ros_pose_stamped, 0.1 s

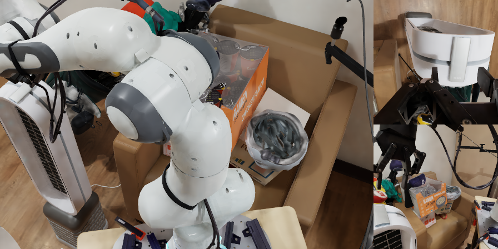R 437 412 439, 17 19 -97, 54 80 25, 54. Camera -453 88 1306, 61 -9 -79, -14 -99 0
pose: {position: {x: 0.4372, y: 0.4121, z: 0.4386}, orientation: {x: 0.294, y: 0.947, z: 0.116, w: 0.054}}
gripper: {position: 0.0540}

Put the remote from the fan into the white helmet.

pose: {position: {x: 0.4471, y: 0.4237, z: 0.4405}, orientation: {x: 0.310, y: 0.941, z: 0.121, w: 0.056}}
gripper: {position: 0.0542}
